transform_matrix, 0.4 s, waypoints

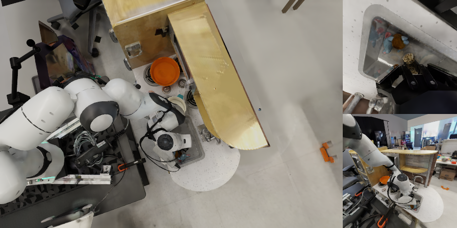R 576 -77 37, 22 -1 -98, -52 85 -12, 28. Camera 511 -135 1370, 5 16 -99, 96 -30 0
matrix: -0.828 -0.516 0.218 0.576 -0.530 0.848 -0.005 -0.077 -0.183 -0.120 -0.976 0.037; gripper: 0.028

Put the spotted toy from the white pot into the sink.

matrix: -0.820 -0.521 0.236 0.581 -0.537 0.844 -0.003 -0.079 -0.197 -0.129 -0.972 0.023; gripper: 0.059
